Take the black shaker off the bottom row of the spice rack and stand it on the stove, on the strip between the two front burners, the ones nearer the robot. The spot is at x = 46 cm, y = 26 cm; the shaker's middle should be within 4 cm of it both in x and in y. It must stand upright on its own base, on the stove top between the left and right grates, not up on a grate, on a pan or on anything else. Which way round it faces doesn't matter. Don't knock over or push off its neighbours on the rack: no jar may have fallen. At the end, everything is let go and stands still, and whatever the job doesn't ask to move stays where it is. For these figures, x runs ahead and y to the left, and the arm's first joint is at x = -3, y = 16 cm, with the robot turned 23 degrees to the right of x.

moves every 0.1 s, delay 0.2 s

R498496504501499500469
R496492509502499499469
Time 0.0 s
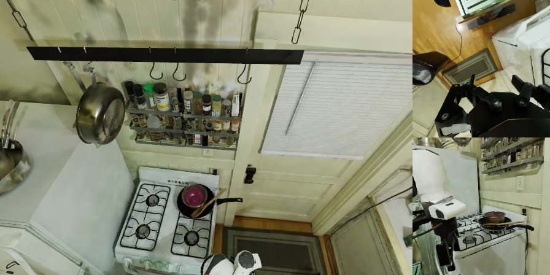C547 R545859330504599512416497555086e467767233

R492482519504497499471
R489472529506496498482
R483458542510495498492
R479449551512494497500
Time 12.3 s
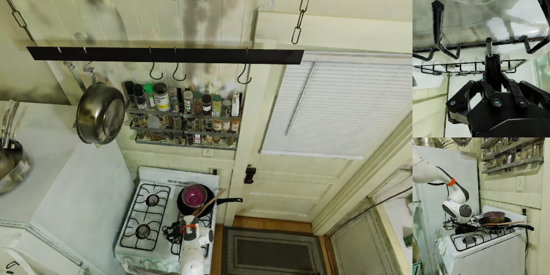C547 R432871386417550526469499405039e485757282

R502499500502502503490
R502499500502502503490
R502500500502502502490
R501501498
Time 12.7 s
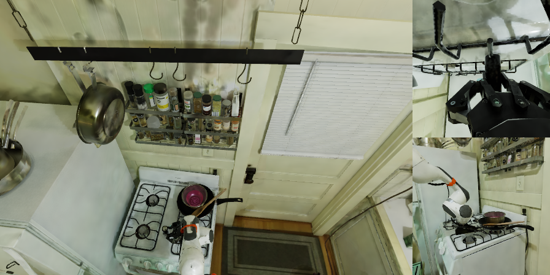C547 R432871387417549527469499405039e485757283

R500501496
R499501495
R500500496
R500499498
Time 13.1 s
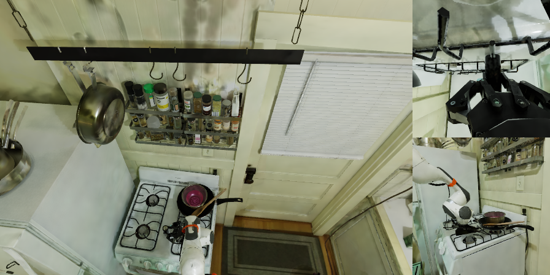C547 R432871387417547529467500405039e485757283

R500498498
R500498498
R500498498
R501498499500500500540
R501498499500500500540
R505496499500500500540
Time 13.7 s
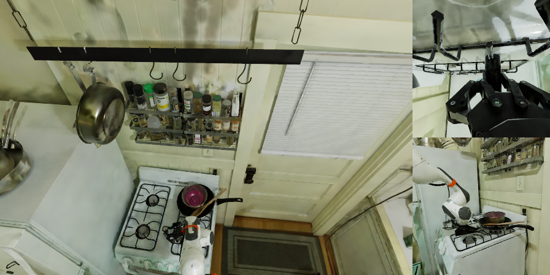C547 R432871387417547529468500405039e485757283

R509495497500500500534
R518491494500500500524
R526486490499500499515
R533478487499500499506
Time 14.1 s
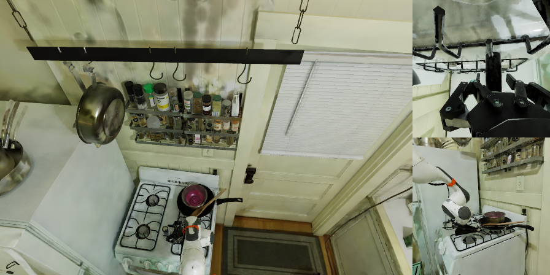C547 R433870387416546529467500406069e486757281

R535469485
R533464485
R530464485
R523471486
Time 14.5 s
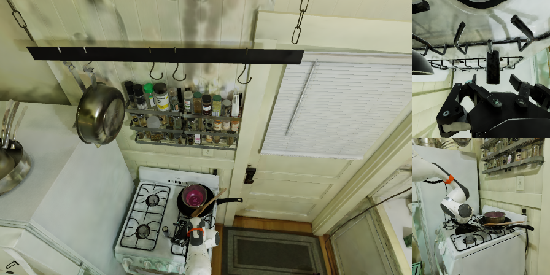C547 R441864385417547530467502406080e490757274

R518479488497499500500
R511489491497499500500
R507497493496499499500
R505502495496499499500
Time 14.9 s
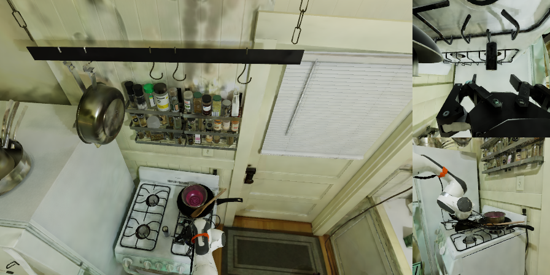C547 R447855382416545531467503406080e494757264

R504504496496499499500
R504504497496499499500
R505504498496499499500
R505503499497500499500
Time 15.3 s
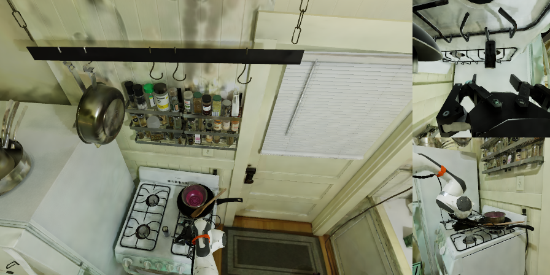C547 R448854381416545531467503406080e495758262

R504502501
R502501502
R500501502
R499500502
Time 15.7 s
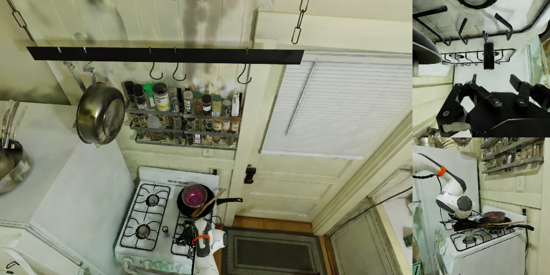C547 R449854380416546529467500406080e495758262

R499500502
R499500503
R499500502
R499501502
R499501502
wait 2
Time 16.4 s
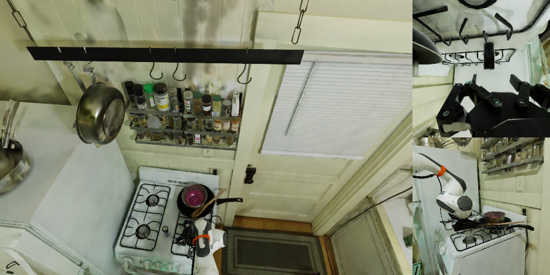C547 R449854381416546529467500406080e494758262

hold
hold
hold
hold
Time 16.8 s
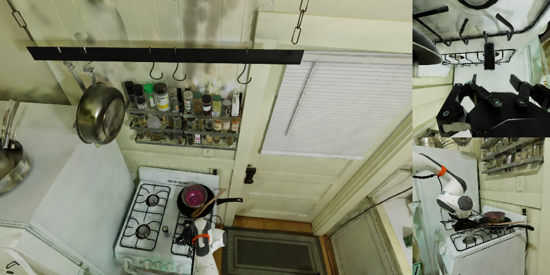C547 R449855381417547529467500406080e494757263

hold
hold
hold
hold
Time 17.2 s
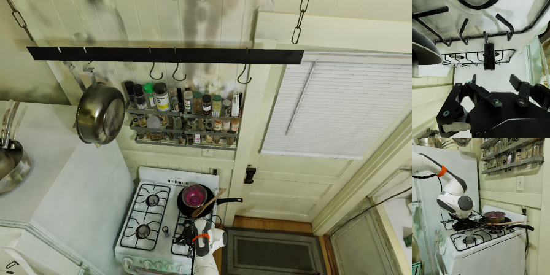C547 R449855381417547529467500406080e494757263

hold
hold
hold
hold
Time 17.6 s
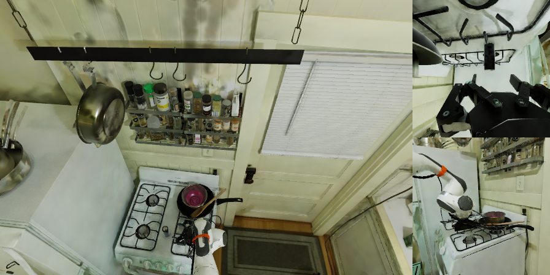C547 R449855381417547529467500406080e494757263

hold
hold
hold
hold
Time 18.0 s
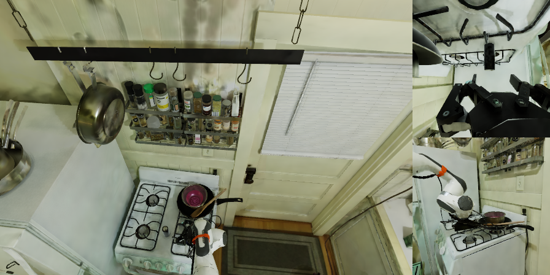C547 R449855381417547529467500406080e494757263

done
